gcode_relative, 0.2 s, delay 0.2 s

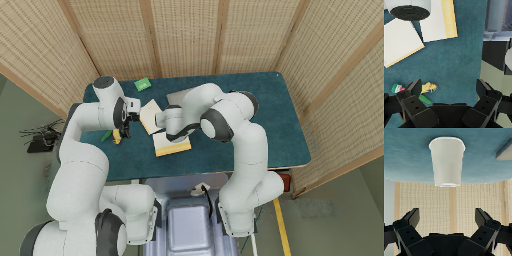R 461 -170 134, 18 -94 -29, 98 19 0, 85. L 330 250 298, 0 0 -100, -100 -2 0, 85. Camera -156 -15 1180, 47 -3 -88, -7 -100 0

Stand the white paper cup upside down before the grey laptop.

T1 G91 G1 X0.2 Y0.4 Z0.6
